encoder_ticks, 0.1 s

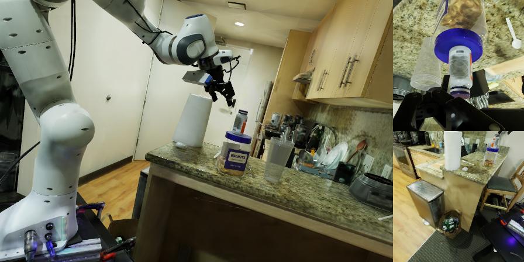R joints -4 -27 -3 -136 -3 150 2, 557 -74 290, 65 -9 -75, 14 99 1, 88. Camera -206 -667 339, 72 66 -19, 69 -69 23
1999,1744,2011,499,2019,3751,2066,88

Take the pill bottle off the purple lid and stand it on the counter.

1997,1772,2004,529,2016,3761,2061,88
